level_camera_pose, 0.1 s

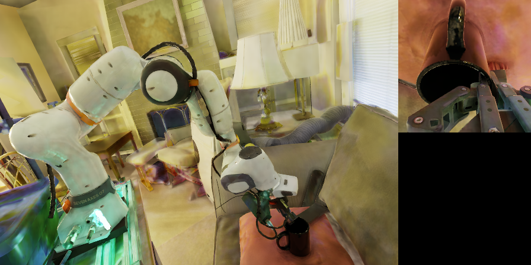R 192 621 569, 30 95 6, -25 2 97, 8. Camera 801, -8 33 94, 97 24 0
R548655392530595506475502597008

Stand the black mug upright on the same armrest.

R547645392530595506475502597000
